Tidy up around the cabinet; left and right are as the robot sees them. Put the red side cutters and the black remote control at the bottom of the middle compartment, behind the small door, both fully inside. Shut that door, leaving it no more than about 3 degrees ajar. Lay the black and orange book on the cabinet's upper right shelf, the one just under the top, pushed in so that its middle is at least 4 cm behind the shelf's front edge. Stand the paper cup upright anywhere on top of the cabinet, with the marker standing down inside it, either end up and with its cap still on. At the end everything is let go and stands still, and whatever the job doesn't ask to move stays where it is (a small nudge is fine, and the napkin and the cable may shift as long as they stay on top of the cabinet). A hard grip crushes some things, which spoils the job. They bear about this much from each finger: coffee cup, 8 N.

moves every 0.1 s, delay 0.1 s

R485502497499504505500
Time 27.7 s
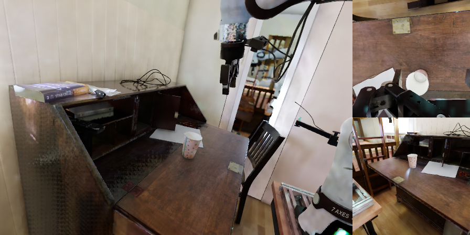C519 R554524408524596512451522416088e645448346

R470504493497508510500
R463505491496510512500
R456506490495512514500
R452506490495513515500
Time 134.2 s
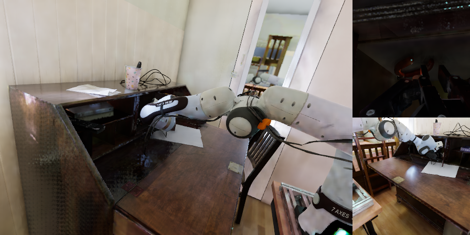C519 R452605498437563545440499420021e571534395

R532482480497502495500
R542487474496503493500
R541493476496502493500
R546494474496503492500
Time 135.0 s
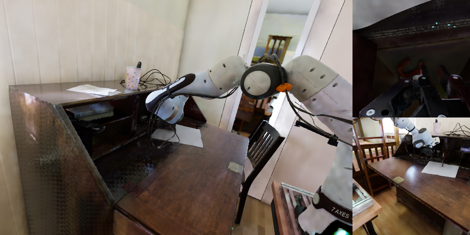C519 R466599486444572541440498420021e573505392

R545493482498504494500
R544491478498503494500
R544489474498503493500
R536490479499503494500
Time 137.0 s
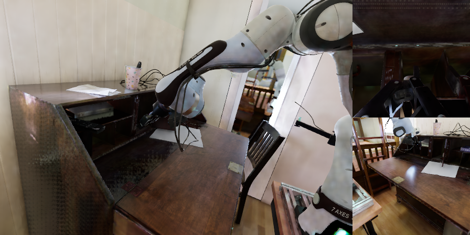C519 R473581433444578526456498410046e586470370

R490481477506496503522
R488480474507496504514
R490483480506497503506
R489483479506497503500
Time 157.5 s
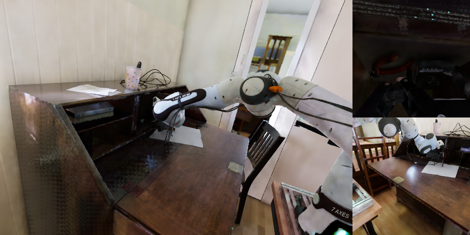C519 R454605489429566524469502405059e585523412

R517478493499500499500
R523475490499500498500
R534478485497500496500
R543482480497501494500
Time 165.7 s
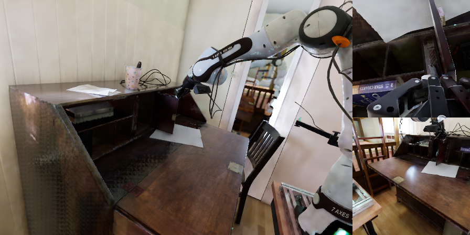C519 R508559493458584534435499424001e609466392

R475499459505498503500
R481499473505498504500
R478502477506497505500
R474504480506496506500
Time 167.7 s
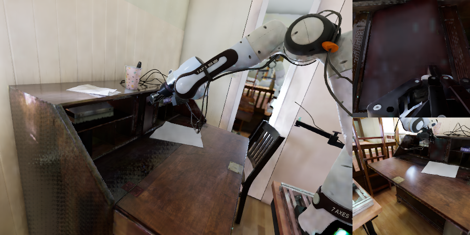C519 R474565473440573533450498413001e597474394

R477501511504498503500
R477501511504498503500
R477501511504498502500
R479501511504498502500
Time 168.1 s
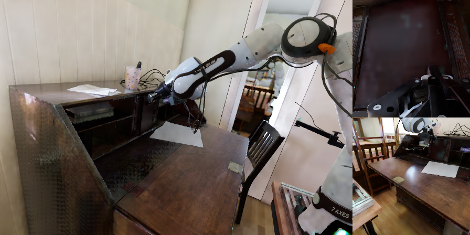C519 R471565473439572533451498413001e596476395

R483502510504498501500
R486503510503498501500
R488503509503499501500
R488503509503499501500
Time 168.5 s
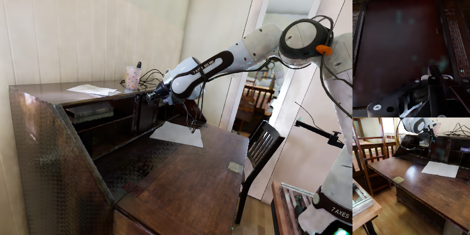C519 R469564474438571533451498413001e595477396

R489503508503499501500
R490502508503498501500
R492501506
R495500505
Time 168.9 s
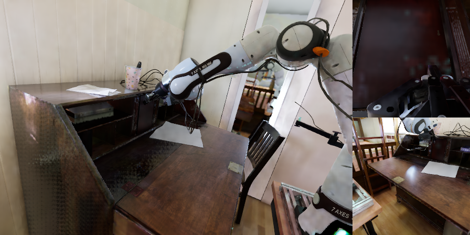C519 R467565475438571533452499412001e594479396

R497498502
R498497501
R511492494
R524487487
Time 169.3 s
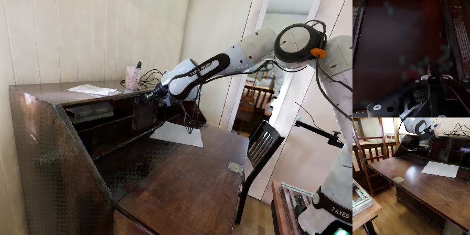C519 R467566476438571533453500412001e594480397

R525487486
R538479478500500500540
R549474471499500498540
R558466466498500498540
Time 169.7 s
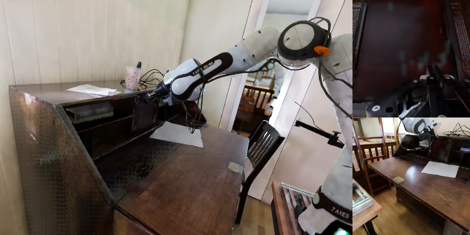C519 R470561475435568535452500412013e598476396

R565460462498500497540
R555471467499500496540
R557473465499500495540
R558475462498500495540
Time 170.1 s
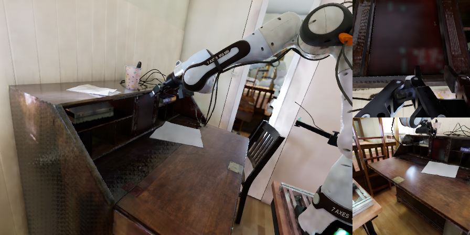C519 R479550471434567535452499412042e607467392

R549485466498500495540
R542495474499500494534
R532507479499500493525
R524513481498500494516
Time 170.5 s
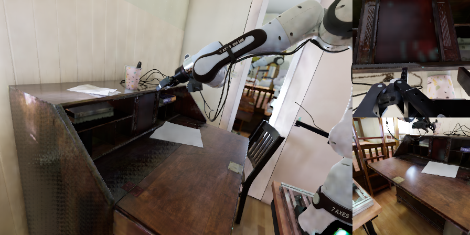C519 R487541466434566535452499412076e615460386

R520513484498500494508
R519512486498500495500
R517509488498500495500
R513506490499500496500
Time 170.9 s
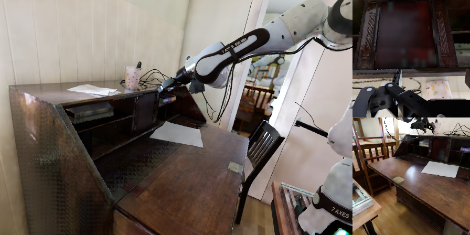C519 R490544464435568534452499412088e616459384

R508503494
R504501497
hold
R498500502
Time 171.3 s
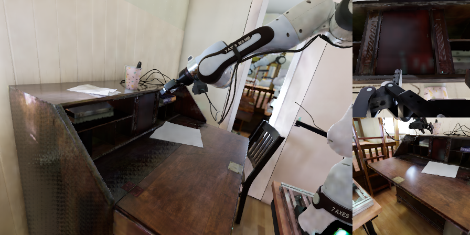C519 R493545461438570534452500412088e617457381

R497500502
R497500502
R497500502
R497500502
R497500502
R497500502
R497500502
R497500502
R496500502
R497500501
R497500501
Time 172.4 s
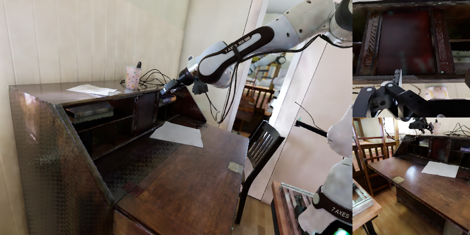C519 R493545462438570534452500412088e617457382

R498500500
hold
hold
hold
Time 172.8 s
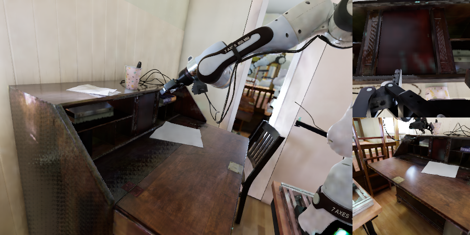C519 R493545462437570534452500412088e617457382

hold
hold
hold
hold
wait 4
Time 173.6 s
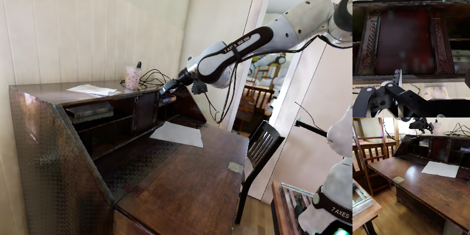C519 R492545462437570534452500412088e617457382

hold
hold
hold
hold
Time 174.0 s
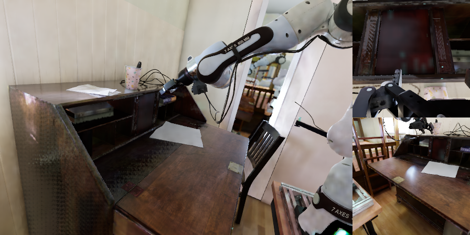C519 R492545462437570534453500412088e617457382

done
